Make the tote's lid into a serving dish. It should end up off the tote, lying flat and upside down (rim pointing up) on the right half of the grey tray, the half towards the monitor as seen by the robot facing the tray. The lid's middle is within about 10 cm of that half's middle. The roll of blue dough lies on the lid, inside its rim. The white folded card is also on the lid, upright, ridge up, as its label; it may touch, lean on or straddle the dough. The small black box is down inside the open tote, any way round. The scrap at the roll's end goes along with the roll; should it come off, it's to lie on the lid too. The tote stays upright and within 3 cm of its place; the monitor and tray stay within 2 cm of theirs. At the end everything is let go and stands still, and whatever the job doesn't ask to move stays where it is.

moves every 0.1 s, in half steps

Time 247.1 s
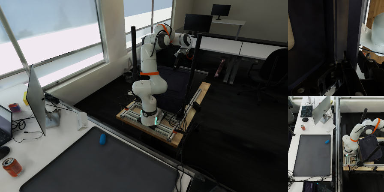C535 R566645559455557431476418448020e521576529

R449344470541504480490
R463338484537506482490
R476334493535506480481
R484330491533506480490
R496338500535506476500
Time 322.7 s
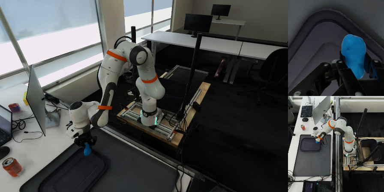C535 R409714406499600496599501511033e481573464

R467494446508504496490
R465494444510504498490
R463494442510504498490
R459492432510504498490
R464492448510502498490
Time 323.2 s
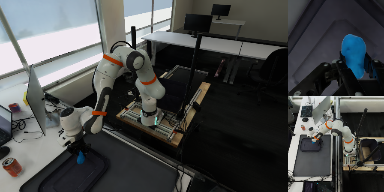C535 R404713392500600495599501511033e476578457

R463492444510502498490
R461492442510504498490
R455490434510504498490
R462492448510504500490
R461494446510504500490
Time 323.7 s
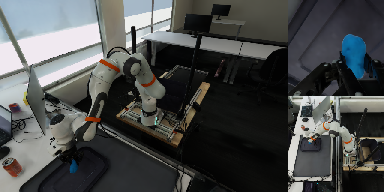C535 R398713378500600495599500511033e472585450

R459498442510504500490
R453496434512504501490
R458496448512504501490
R458514450512504501490
R458532454512504501490
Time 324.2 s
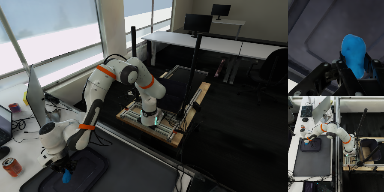C535 R394714366501600495599500511033e468592444

R458540454512504501490
R465532468512504501490
R473536487510504502490
R480532501510504502490
R483530511510504502490
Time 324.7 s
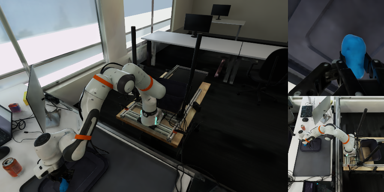C535 R391723359502600496599499511033e464603438

R485524513510504502490
R483518513508504504490
R483512511508504504490
R483510511508504506490
R483508511506504506490
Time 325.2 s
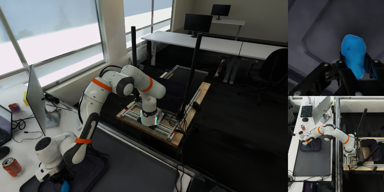C535 R391729359503600497599498511033e462606436

R483508511506504506490
R483508511506504506490
R483504511508504504490
R483498511506504504533
R483494511506504506533
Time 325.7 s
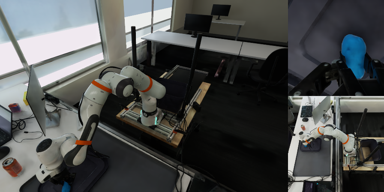C535 R391731359502600497599498511036e462607436

R483492511506504506533
R485492511506504504526
R485492513508504504517
R487494513508502504507
R491496516508502502500
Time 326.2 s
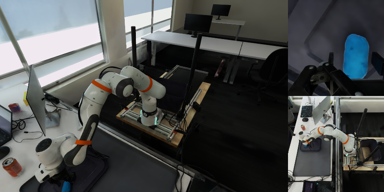C535 R389731359501600497600500510066e462607436

R497498512506500500500
R502500508
R504500504
hold
hold
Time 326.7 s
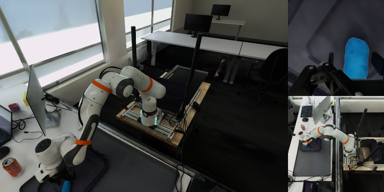C535 R389730360500600500600500510066e462607436

hold
hold
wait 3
R500454500
R500406502
R500384538502514506481
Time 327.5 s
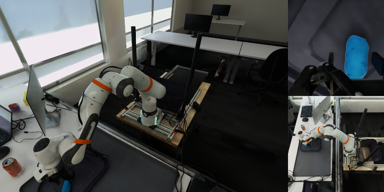C535 R388726360500600500600500509065e463605436

R502376576506526510481
R509408607507532512484
R522444623509534512494
R528474619508532510500
R526490615507534512500
